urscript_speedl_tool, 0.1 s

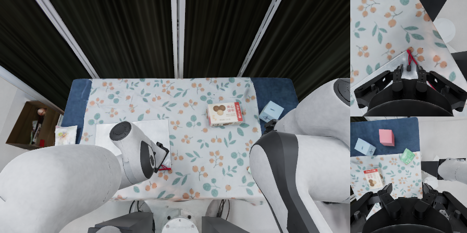R 248 563 116, 0 100 -4, -10 -4 -99, 85. L -97 831 135, 23 97 -12, -50 1 -87, 38. Camera 864, -3 92 39, 100 3 0

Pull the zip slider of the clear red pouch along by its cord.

speedl(in_tool([0.000, 0.000, 0.000, 0.00, 0.00, 0.00]), a=5) # right
rq_move(0) # right
speedl(in_tool([0.000, -0.002, 0.005, 0.00, 0.00, 0.00]), a=5) # left
rq_move(153) # left
